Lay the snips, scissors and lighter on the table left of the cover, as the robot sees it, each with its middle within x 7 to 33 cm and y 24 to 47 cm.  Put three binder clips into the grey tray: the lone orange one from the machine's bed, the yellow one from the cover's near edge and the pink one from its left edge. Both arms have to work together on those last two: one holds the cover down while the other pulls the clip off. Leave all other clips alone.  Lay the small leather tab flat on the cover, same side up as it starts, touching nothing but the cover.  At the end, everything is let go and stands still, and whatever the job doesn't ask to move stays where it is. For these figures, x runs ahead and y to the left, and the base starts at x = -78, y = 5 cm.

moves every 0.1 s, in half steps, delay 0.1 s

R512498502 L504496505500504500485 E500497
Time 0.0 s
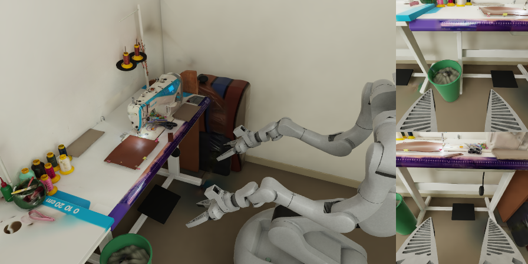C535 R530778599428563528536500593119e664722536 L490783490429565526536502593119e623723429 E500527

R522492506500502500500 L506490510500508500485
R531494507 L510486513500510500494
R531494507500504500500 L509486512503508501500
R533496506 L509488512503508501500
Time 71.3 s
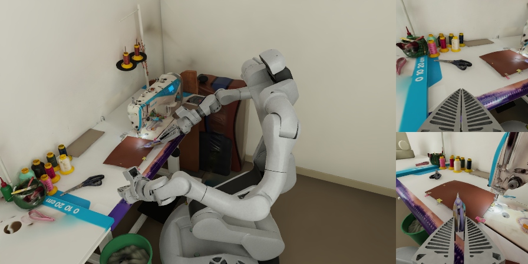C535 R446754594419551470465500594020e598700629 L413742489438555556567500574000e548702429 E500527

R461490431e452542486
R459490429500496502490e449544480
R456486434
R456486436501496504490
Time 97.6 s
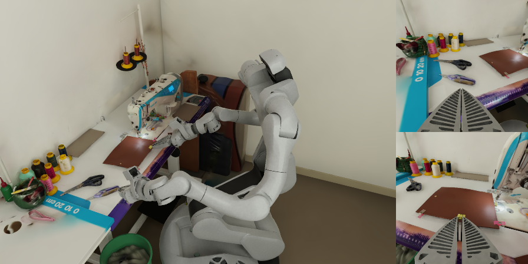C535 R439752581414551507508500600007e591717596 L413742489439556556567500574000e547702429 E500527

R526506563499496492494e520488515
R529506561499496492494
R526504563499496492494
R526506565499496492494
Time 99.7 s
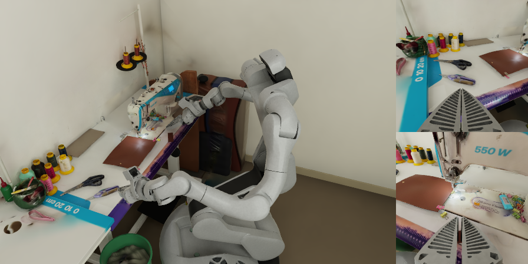C535 R453753622420561498498500600006e600707615 L413742489439556556567500574000e547702429 E500527

R484510485500464500509
R484512483500464500508
R491508494502478500505
R490506496502482500508
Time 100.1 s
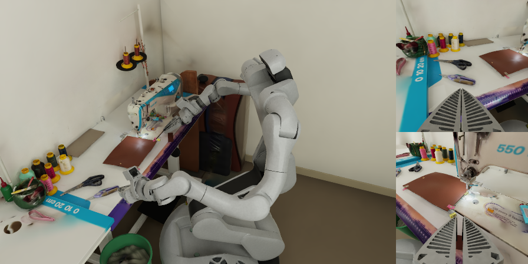C535 R450754618423560479474501597013e597702628 L413742489439556556567500574000e547702429 E500527

R489506490500478500507
R489504494500478500500
R492500499502488502500
R490500498502490502508
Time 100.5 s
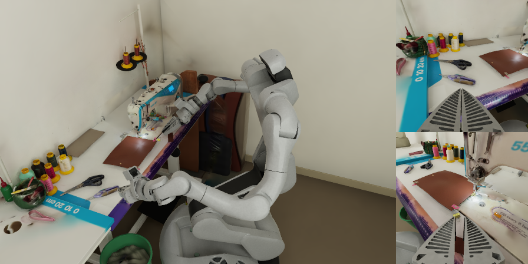C535 R448755617426560469461501592019e593700634 L413742489439556556567500574000e547702429 E500527

R493502495500486500508
R491504492500486500500
R489502494500486502500
R491502492500486502500
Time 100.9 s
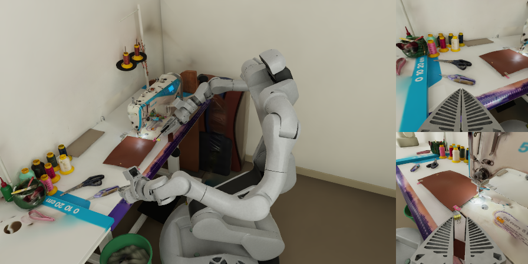C535 R447756616429560462453501588025e590699637 L413742489439556556567500574000e547702429 E500527

R495502495500490500500
R496500497
hold
hold
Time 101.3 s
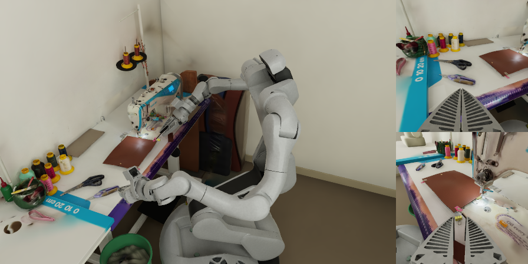C535 R446756615431560458449501586025e588698639 L413742489439556556567500574000e547702429 E500527

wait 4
R489516490500498500500
R479528482500496500500
R479516493
R486508502
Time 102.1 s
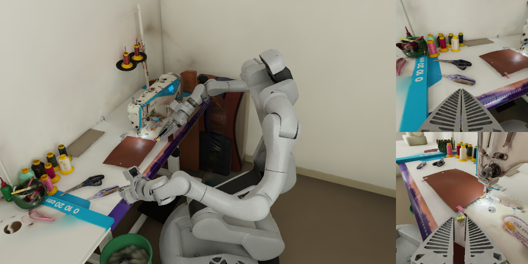C535 R444760612432560457447501585025e585700639 L413742489439556556567500574000e547702429 E500527

R494512501
R496508501502500500475
R497502504502500502475
R498500502500500502493
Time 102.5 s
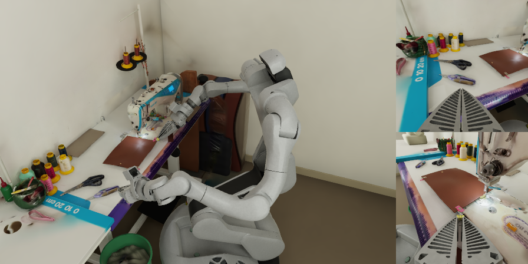C535 R443761612432560457447501585008e584700639 L413742489439556556567500574000e547702429 E500527

R500502502500500500494
R500502500500500498494
R500500500500500500494
R502490500
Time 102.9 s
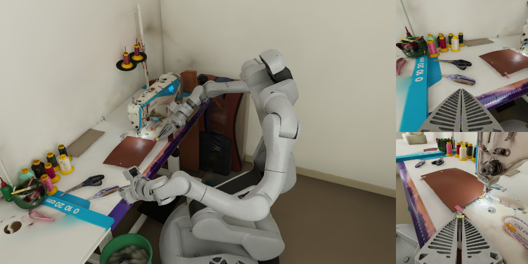C535 R443762613432560457447500585007e584700639 L413742489439556556567500574000e547702429 E500527

R506480501
R513466506
R521460505
R516476503
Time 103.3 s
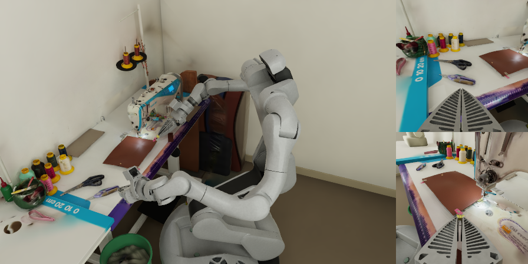C535 R444756614431559457447499585007e585699640 L413742489439556556567500574000e547702429 E500527

R510496500
R504500501
hold
hold
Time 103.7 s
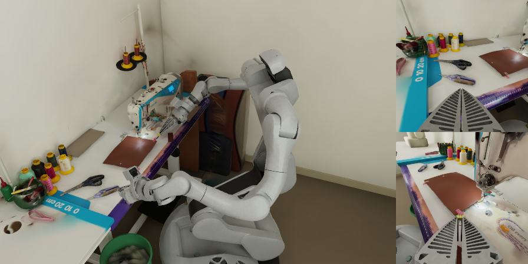C535 R445755614432559457447500584007e587698640 L413742489439556556567500574000e547702429 E500527

hold
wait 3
R512498526500514498494
R526498553500526498494
R534504566500532498494
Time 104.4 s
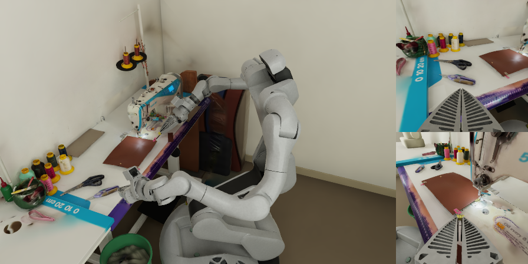C535 R446754617430559461452500587007e589698638 L413742489439556556567500574000e547702429 E500527

R536504567500534498494
R536502567500534498494
R536502567498534498494
R535502569498534498494
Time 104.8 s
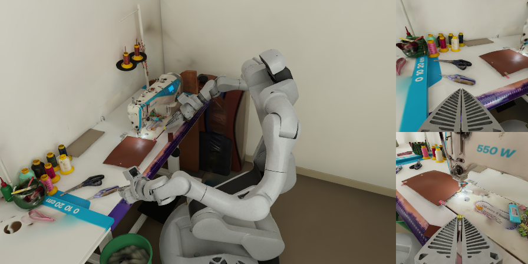C535 R453753630423560478473500596007e599698631 L413742489438556556567500574000e547702429 E500527

R534502568500534498494
R534502568500532498494
R534500568500532498494
R535500569500528498494
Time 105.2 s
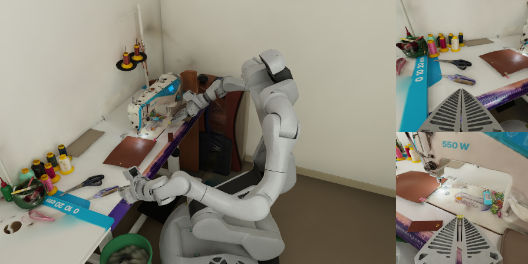C535 R459753644421561496495500600007e605700622 L413742489438556556567500574000e547702429 E500527

R534498568500526498494
R530500568500524498494e501516466
R528500565500520500494e498514473
R529498570500518500494
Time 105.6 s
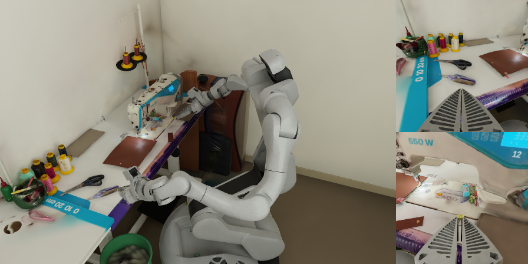C535 R466753657423563509512500599007e607701617 L413742489438556556567500574000e547702429 E500527

R531500572500516498494
R530502566500510498494
R530502568500508500494
R532502568500506500494
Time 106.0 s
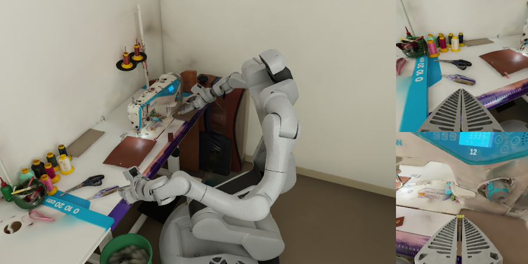C535 R472753671424563517521500598007e607701616 L413742489438556556567500574000e547702429 E500527

R532502568
R530502568500504498494
R531502570
R530502568
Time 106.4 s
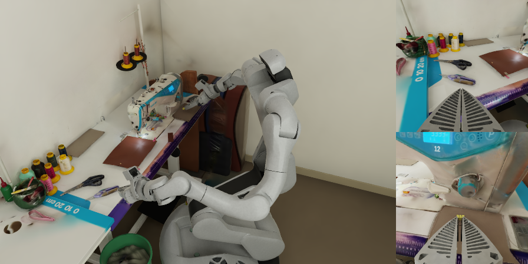C535 R478753684425564519524500597007e608699619 L413742489438556556567500574000e547702429 E500527

R531502570500502498494
R533502574500504498494
R531500572
R531502570502504498494
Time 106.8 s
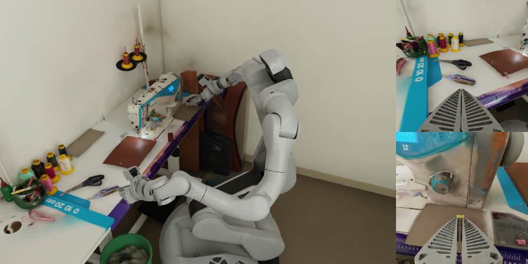C535 R484753697426564519526501597007e608696624 L413742489438556556567500574000e547702429 E500527

R533504572503504496494
R533506570
R532512566502506498494e486502512
R530516555502508498494e487508504
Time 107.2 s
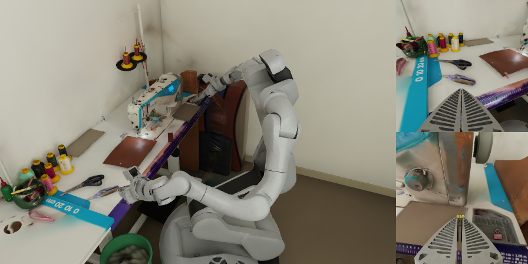C535 R491754710427565521528501596007e606694629 L413742489438556556567500574000e547702429 E500527

R521514544
R518510537502504500494
R515508533
R509504520
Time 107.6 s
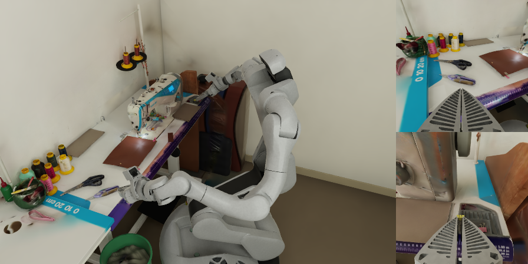C535 R495756718428565523531500595007e605695630 L413742489438556556567500574000e547702429 E500527

R504508515
R502512512
R503516509
R501516504500502500494
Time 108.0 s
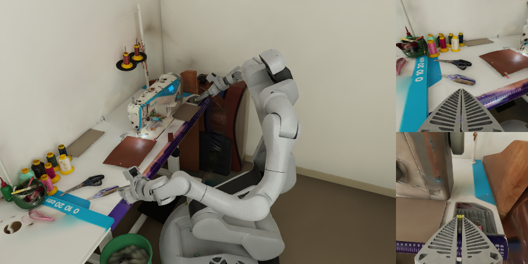C535 R496758720428565524532500595007e604695630 L413742489438556556567500574000e547702429 E500527

R501514504
R503516507
R505516507
R501512504
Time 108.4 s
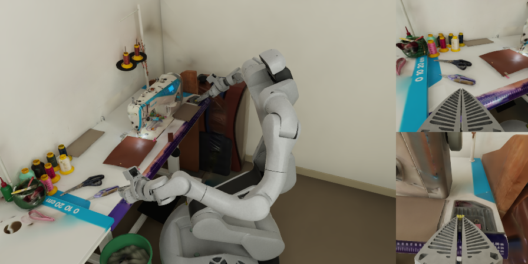C535 R497760721428565525533500594007e603696630 L413742489438556556567500574000e547702429 E500527

R500508502502500500514
R498504502502500500514
R500504500500500498512
hold
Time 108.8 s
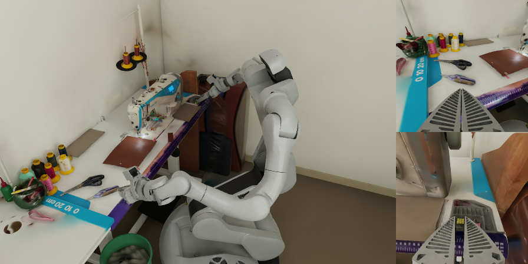C535 R497761721428565525533500594018e603696630 L413742489438556556567500574000e547702429 E500527

hold
hold
hold
hold
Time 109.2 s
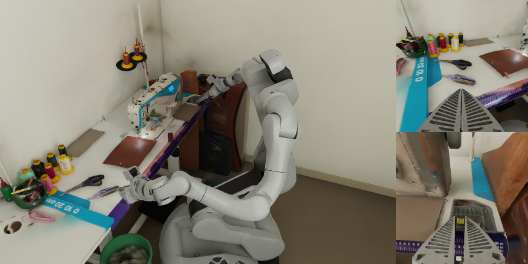C535 R497761722428565525533500594019e603696630 L413742489438556556567500574000e547702429 E500527

hold
R501476492
R503452484
R490460464
R477486444500502502500
R469496438
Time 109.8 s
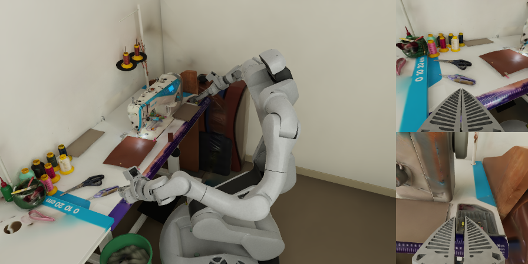C535 R495755717429565526533499594019e606695628 L413742489438556556567500574000e547702429 E500527

R466498436
R464498433499502504500
R466498434
R466498434
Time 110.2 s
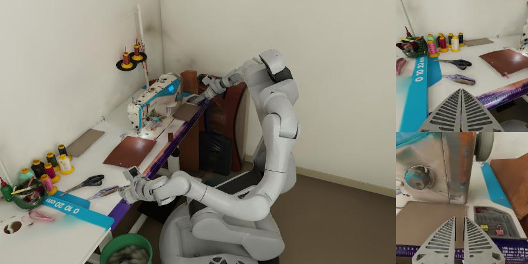C535 R489754704428564527534498594019e607698622 L413742489438556556567500574000e547702429 E500527

R462498433498502502500
R464496435
R464496433497502504500
R464498433e486530461
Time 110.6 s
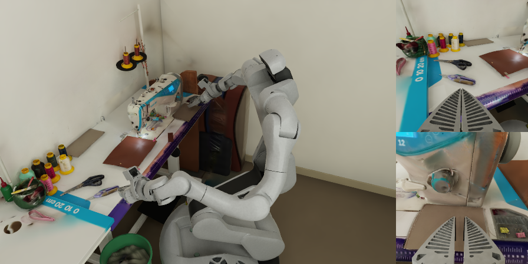C535 R482754692428564528535499594019e606702616 L413742489438556556567500574000e547702429 E500527

R464498435
R465496442500502502500
R465496442501504504500
R461496441501504504500
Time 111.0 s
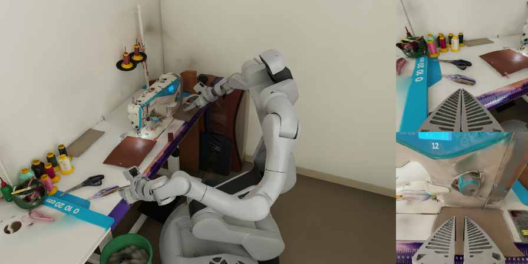C535 R475754679428563528536500593019e603707610 L413742489438556556567500574000e547702429 E500527

R458498445501504506500
R450498447503504509500
R445494453502504511500
R446492459502504511500
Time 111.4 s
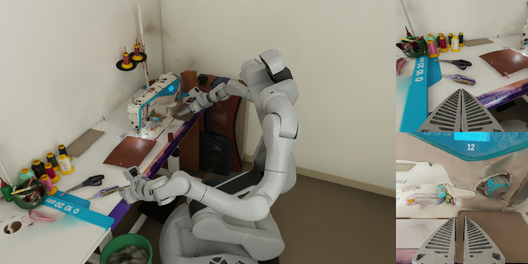C535 R467755668426560531538500592019e599712602 L413742489438556556567500574000e547702429 E500527

R441494462504506511500
R437494463506506513500
R438494468504506513500
R440498484502508511500
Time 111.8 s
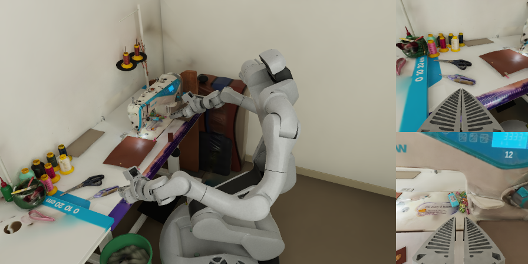C535 R455754659423553535541499591019e594716595 L413742489438556556567500574000e547702429 E500527

R438498494503508509500
R456496499503506507500
R463496506501504504500
R466498513501506504500
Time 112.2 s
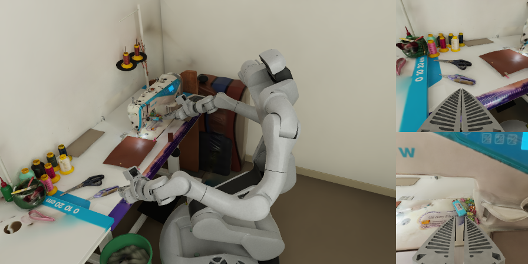C535 R445754658422549540545499589019e587719592 L413742489438556556567500574000e547702429 E500527

R468500513
R472500510
R478498509500504502500
R484500510
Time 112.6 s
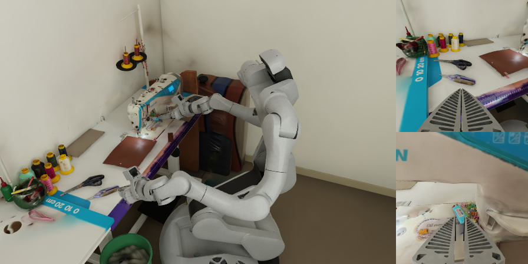C535 R439754660422547542548500588019e582721592 L413742489438556556567500574000e547702429 E500527

R485502504
R489504504
R489502504502502500500
R491502507
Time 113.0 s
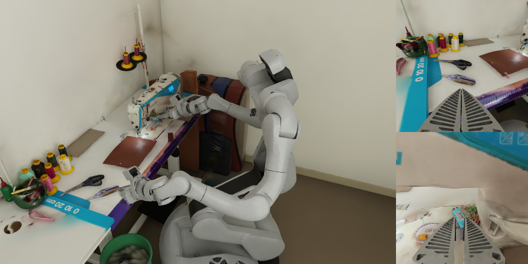C535 R437754660423547543549500587019e578722592 L413742489438556556567500574000e547702429 E500527

R489500504
R493500505
R497502504
R499502504
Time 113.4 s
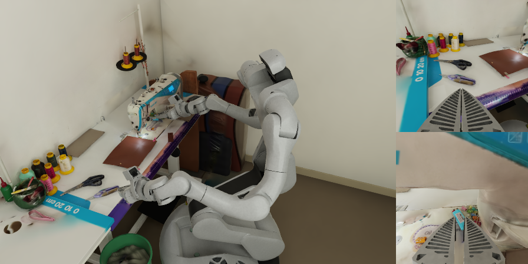C535 R435754661423546544549499587019e577723592 L413742489438556556567500574000e547702429 E500527

hold
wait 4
R481514519500502502481
R462528536500502502481
R469520527
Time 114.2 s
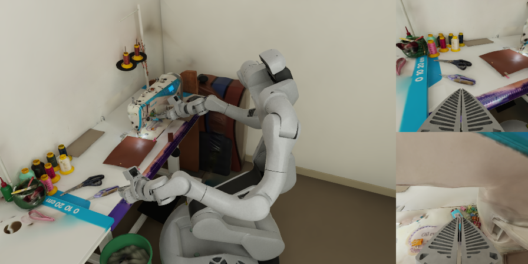C535 R433757663423546544550500587002e575723593 L413742489438556556567500574000e547702429 E500527

R486508512
R498508502
R500512500
R500514498
